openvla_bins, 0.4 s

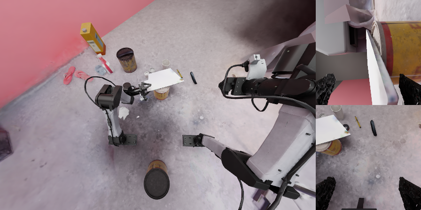R 334 -90 402, 4 -28 96, 100 1 -4, 93. L -68 -148 759, 94 -30 16, -7 28 96, 93. Camera 907, -2 -29 -96

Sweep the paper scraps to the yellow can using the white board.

128 128 128 128 128 128 255 128 128 128 128 128 129 254
